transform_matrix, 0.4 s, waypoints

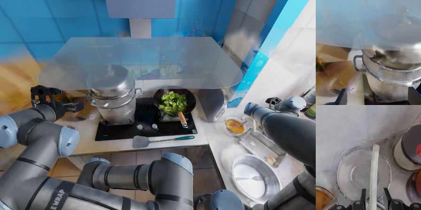R 489 -753 351, 35 -13 -93, -36 -93 0, 28. L 374 365 641, 84 0 -54, -1 -100 -2, 88. Camera -73 -4 1109, 68 -4 -73, -3 -100 3
right matrix: 0.864 -0.364 0.348 0.489 -0.339 -0.931 -0.134 -0.753 0.373 -0.002 -0.928 0.351; gripper: 0.028
left matrix: 0.538 -0.006 0.843 0.374 -0.016 -1.000 0.003 0.365 0.843 -0.015 -0.538 0.641; gripper: 0.088

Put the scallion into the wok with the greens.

right matrix: 0.837 -0.414 0.357 0.512 -0.381 -0.910 -0.162 -0.764 0.392 0.000 -0.920 0.284
